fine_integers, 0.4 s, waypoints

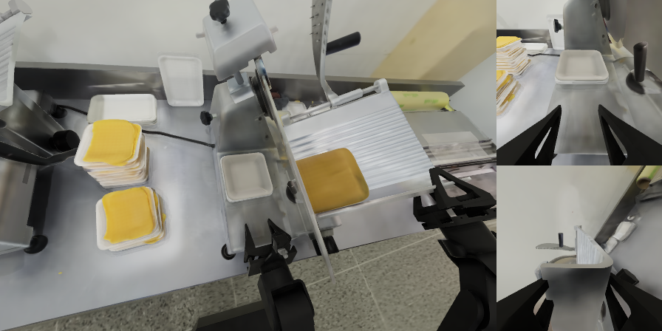R 535 -305 312, 100 -1 -2, -2 -47 -88, 62. L 528 16 131, 93 4 -37, 4 -100 0, 57. Camera 470 137 580, 44 -25 -86, -20 -96 18
53517,-30491,31152,-15731,9582,-15510,6247,52752,1587,13092,-25829,-544,-17519,5685

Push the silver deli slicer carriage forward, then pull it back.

52248,-30273,31448,-15657,9489,-15499,5484,52743,1571,13156,-25870,-553,-17482,5808
